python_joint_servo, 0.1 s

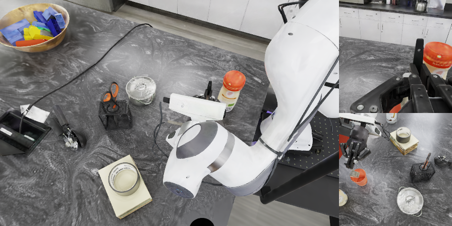R joints 36 10 17 -118 -41 59 -35, 337 135 189, -5 -97 -23, -100 3 7, 10. Camera 344 576 737, 14 -52 -84, -96 -27 0
arm.servo_j([0.622, 0.176, 0.290, -2.058, -0.716, 1.038, -0.603])
arm.gripper.move(0.010)

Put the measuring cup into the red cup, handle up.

arm.servo_j([0.651, 0.225, 0.292, -2.002, -0.758, 0.951, -0.550])
arm.gripper.move(0.000)
